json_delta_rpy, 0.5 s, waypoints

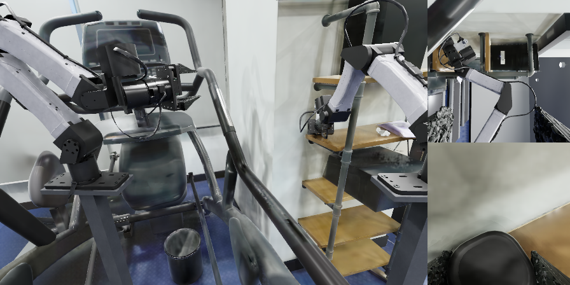R 602 -366 15, 85 -13 -52, -15 -99 1, 59. L 141 124 303, 77 -64 2, -2 0 100, 64. Camera -415 -5 345, 93 15 -35, 13 -99 -7

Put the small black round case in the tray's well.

{"right": {"position": {"x": -112.5, "y": 59.1, "z": 58.9}, "rotation": {"roll": 0.4, "pitch": -1.7, "yaw": -2.5}, "grip": 0.19}, "left": {"grip": 0.69}}
